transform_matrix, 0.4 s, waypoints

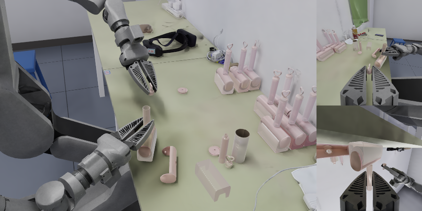R 359 -127 106, 85 51 15, -52 86 -1, 20. L 415 20 127, 18 -81 -56, -98 -21 0, 20. Camera 161 -839 677, 26 78 -57, 95 -31 0
right matrix: 0.136 -0.516 0.846 0.359 0.072 0.856 0.511 -0.127 -0.988 -0.008 0.153 0.106; gripper: 0.020
left matrix: 0.123 -0.977 0.176 0.415 -0.542 -0.215 -0.812 0.020 0.831 0.004 -0.556 0.127; gripper: 0.020

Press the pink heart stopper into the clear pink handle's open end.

right matrix: 0.128 -0.517 0.846 0.359 0.069 0.856 0.513 -0.128 -0.989 -0.008 0.145 0.103; gripper: 0.003
left matrix: 0.120 -0.976 0.182 0.382 -0.541 -0.218 -0.812 -0.078 0.833 -0.001 -0.554 0.193; gripper: 0.003
